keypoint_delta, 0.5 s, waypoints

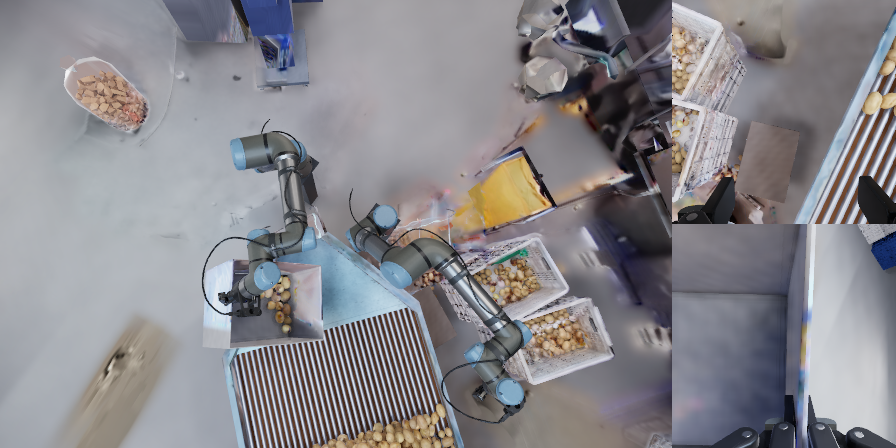R -388 1227 -92, -62 71 -33, -76 -65 0, 7. L 583 1378 -406, 18 96 -21, -74 -1 -67, 88. Camera 1761, 0 99 16, 100 0 0

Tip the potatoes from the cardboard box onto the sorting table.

R511501494499497497509506496 L500500500500500500500500500
